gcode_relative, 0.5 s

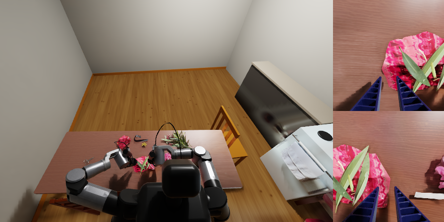R 344 107 41, 28 18 -94, 14 -98 -15, 29. L 322 289 41, 23 -10 -97, 14 -98 14, 28. Camera -91 50 1168, 67 -4 -74, -4 -100 2

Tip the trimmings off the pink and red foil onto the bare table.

T1 G91 G1 X0.2 Y-0.3 Z-10.2 A-0.4 B-0.3 C1.0 S27.6
T2 G91 G1 X-2.6 Y0.7 Z-9.5 A-0.1 B0.0 C1.7 S28.3
